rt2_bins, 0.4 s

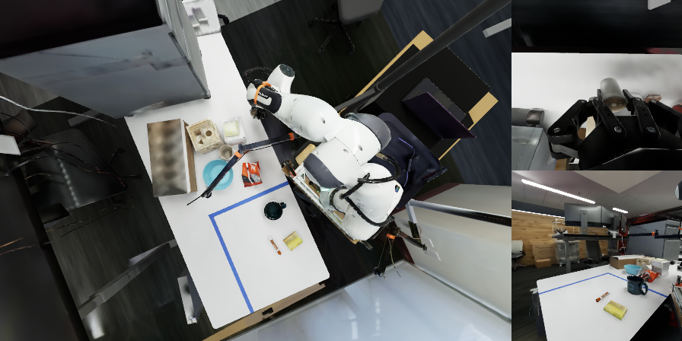R 642 -17 90, 16 40 -90, -93 36 0, 43. Camera 377 223 1081, 3 -2 -100, -70 -71 0

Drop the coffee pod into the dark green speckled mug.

0 128 128 128 128 128 127 249
